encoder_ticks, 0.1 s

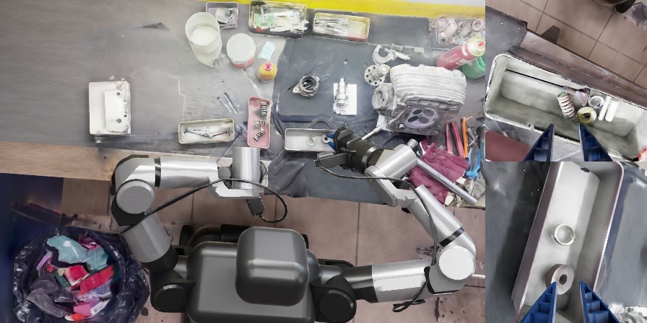R joints 63 -122 -69 -119 66 -44 13, 393 -209 48, 29 39 -87, 84 32 43, 20. L joints 53 167 89 -117 -61 -72 -24, 270 46 64, 0 0 -100, -47 88 0, 21. Camera 246 44 1403, 4 0 -100, 8 -100 0
2760,655,1262,694,2799,1542,2192,20,2647,3944,3058,715,1359,1229,1777,21

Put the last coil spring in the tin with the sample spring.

2709,701,1227,696,2756,1457,2180,22,2647,3944,3058,715,1359,1228,1777,21
